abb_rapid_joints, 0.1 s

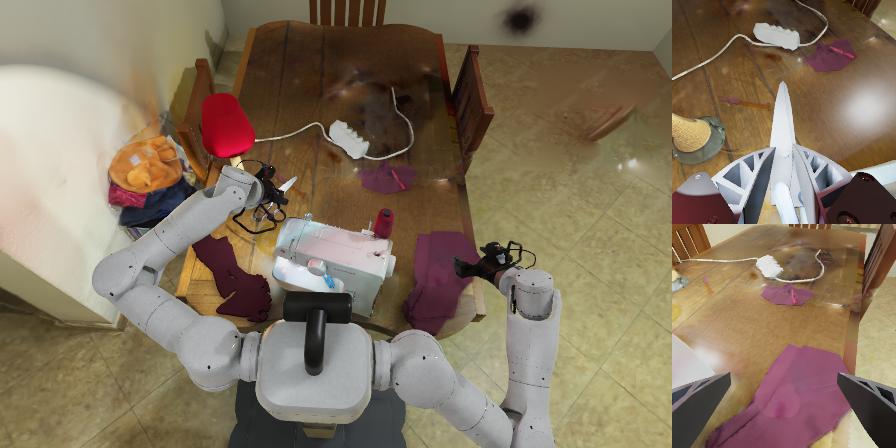R joints 42 39 -26 -119 42 50 47, 357 -413 267, 73 31 -61, 38 -92 -2, 89. L joints 10 -31 -23 -110 -125 58 46, 515 157 304, 56 -28 -78, -44 -90 1, 24. Camera -182 -26 1272, 53 0 -85, 5 -100 3
T_ROB_R: MoveAbsJ [42.2,39.0,-26.4,-119.1,42.4,50.3,46.5], vmax, fine, tool0;
T_ROB_R: g_MoveTo 89.4;
T_ROB_L: MoveAbsJ [10.4,-30.6,-22.5,-109.6,-124.7,58.3,45.5], vmax, fine, tool0;
T_ROB_L: g_MoveTo 24.3;

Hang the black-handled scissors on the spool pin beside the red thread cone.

T_ROB_L: MoveAbsJ [5.3,-33.0,-18.4,-108.8,-129.2,56.9,49.0], vmax, fine, tool0;
T_ROB_L: g_MoveTo 0.0;
